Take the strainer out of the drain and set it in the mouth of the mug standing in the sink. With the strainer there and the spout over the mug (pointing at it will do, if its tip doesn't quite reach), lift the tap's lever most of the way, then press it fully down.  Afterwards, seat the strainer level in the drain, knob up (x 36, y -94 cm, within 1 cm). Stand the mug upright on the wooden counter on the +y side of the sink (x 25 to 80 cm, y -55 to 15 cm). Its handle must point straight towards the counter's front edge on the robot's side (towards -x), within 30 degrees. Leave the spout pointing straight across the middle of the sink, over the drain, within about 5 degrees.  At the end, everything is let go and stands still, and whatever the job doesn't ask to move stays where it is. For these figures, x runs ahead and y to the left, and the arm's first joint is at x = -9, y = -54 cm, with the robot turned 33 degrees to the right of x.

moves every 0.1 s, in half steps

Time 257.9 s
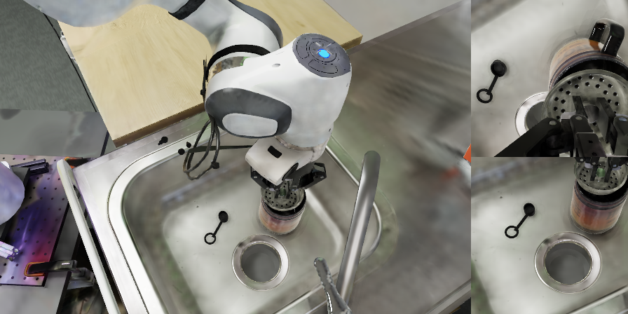C557 R521659330497600499600503501017e419535338

R516502503502502494490
R515502504502502494490
R513502503502500494490
R510504503502500494490
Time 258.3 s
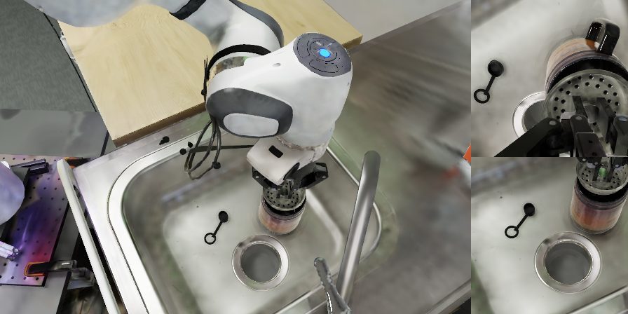C557 R522659330498600499600502501017e419535338

R507506504
R507512504
R503518505
R500520503
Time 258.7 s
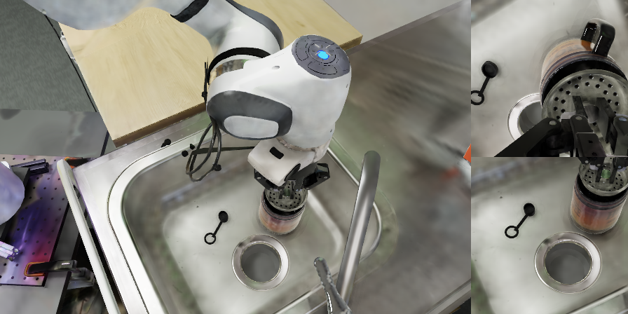C557 R523660331499600499600501501017e420535338

R497522503
R497516503
R497508503
R499504502
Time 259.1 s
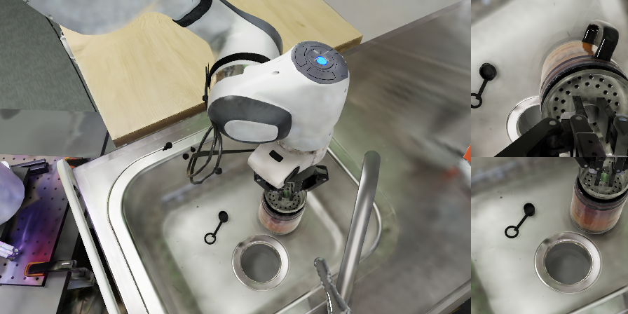C557 R523662331499600499600501501017e421536338

hold
hold
R499502502501502498514
R499500502501502498511
